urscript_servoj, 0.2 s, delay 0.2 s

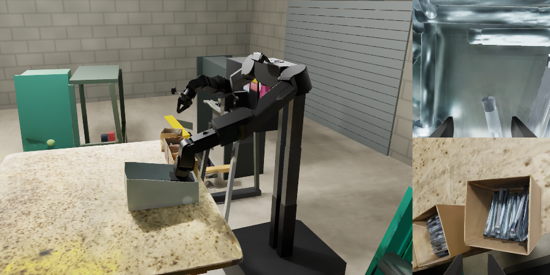R joints -21 57 18 -121 -102 -64 39, 420 -325 218, 62 24 -74, -37 -75 -55, 19. L joints 66 -19 -74 24 -15 -63 8, 598 261 20, 15 -17 -97, -98 8 -17, 44. Camera 988 1687 817, -32 -88 -34, -94 34 0
servoj([-0.3686, 1.0023, 0.3184, -2.1134, -1.7817, -1.1089, 0.6792]) # right
rq_move(206) # right
servoj([1.1557, -0.3239, -1.2983, 0.4223, -0.2661, -1.0953, 0.1421]) # left
rq_move(142) # left

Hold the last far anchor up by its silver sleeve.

rq_move(203) # right
servoj([1.1539, -0.3283, -1.2957, 0.4321, -0.2634, -1.0899, 0.1228]) # left
rq_move(226) # left
